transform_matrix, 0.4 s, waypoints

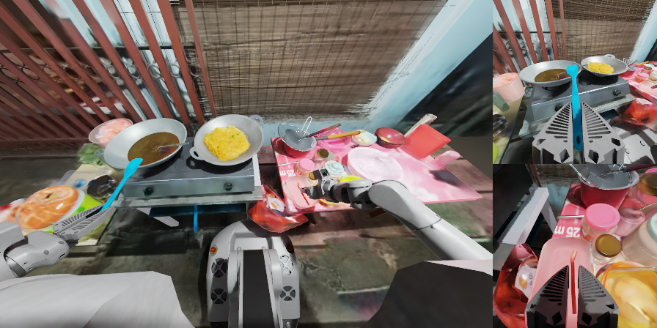R 391 -292 -76, 48 11 -87, 18 -98 -3, 22. L 223 488 171, 83 -25 -50, -29 -96 0, 21. Base. Head 0 54. Camera 55 23 619, 60 -1 -80, -3 -100 -1
right matrix: 0.862 0.176 0.475 0.391 0.138 -0.984 0.114 -0.292 0.488 -0.033 -0.872 -0.076; gripper: 0.022
left matrix: 0.478 -0.290 0.829 0.223 -0.144 -0.957 -0.252 0.488 0.866 0.001 -0.499 0.171; gripper: 0.021
base: 0.000 0.000 0.000
head: 0.000 0.937

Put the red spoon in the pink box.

right matrix: 0.852 0.175 0.493 0.378 0.135 -0.984 0.116 -0.303 0.505 -0.032 -0.862 -0.007; gripper: 0.024
left matrix: 0.478 -0.290 0.829 0.223 -0.145 -0.957 -0.251 0.488 0.866 0.000 -0.500 0.170; gripper: 0.015
base: 0.000 0.000 0.001
head: 0.000 0.935
